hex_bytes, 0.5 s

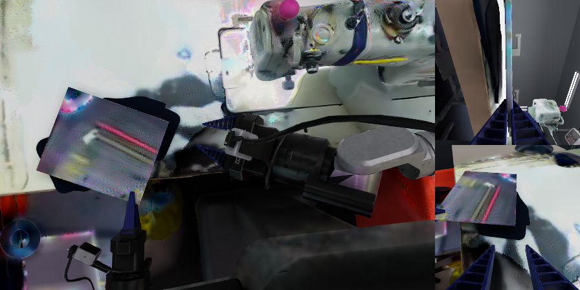R 7 621 36, -86 46 23, 25 -1 97, 42. L -143 674 -87, -3 3 100, 0 -100 3, 7. Camera 705, 5 100 3, 100 -5 0

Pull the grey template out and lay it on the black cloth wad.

7FC7F67FC8008008009608057CE8387FC7AA7F4FFF
